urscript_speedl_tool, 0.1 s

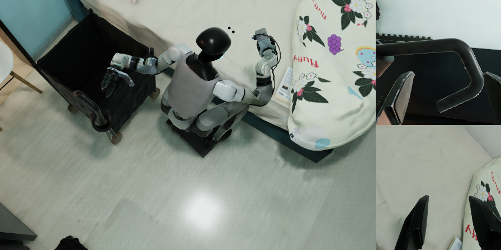R 351 1298 930, 1 40 92, 90 -40 17, 46. L -382 1338 676, -32 9 -94, 0 -100 -9, 78. Camera 2068, -1 93 36, 100 1 0

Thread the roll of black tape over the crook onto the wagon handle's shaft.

speedl(in_tool([0.000, 0.000, 0.000, 0.00, 0.00, 0.00]), a=5) # right
rq_move(102) # right
speedl(in_tool([0.000, -0.004, 0.004, 0.00, 0.00, 0.00]), a=5) # left
rq_move(1) # left
